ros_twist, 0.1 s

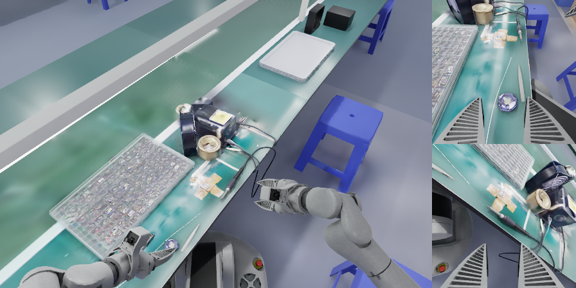R 461 -191 116, 56 37 -74, 82 -16 54, 54. L 308 131 70, 58 -35 -74, -52 -85 -1, 74. Camera -57 -30 951, 66 -1 -75, -2 -100 0

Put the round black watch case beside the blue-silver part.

right_twist: {linear: {x: 0.003, y: 0.013, z: -0.007}, angular: {x: -0.04, y: 0.06, z: 0.06}}
right_gripper: {position: 0.055}
left_twist: {linear: {x: -0.013, y: -0.019, z: -0.018}, angular: {x: -0.01, y: 0.09, z: -0.04}}
left_gripper: {position: 0.075}
